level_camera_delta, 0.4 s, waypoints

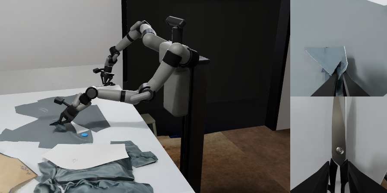R -291 757 2335, -22 96 -16, -57 1 82, 26. L -453 754 1658, -71 70 11, 15 0 99, 8. Base. Camera 806, 0 34 94, 100 0 0

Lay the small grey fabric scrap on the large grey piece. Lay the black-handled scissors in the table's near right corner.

R526518514501500500474 L499519502500500501492 B500500500
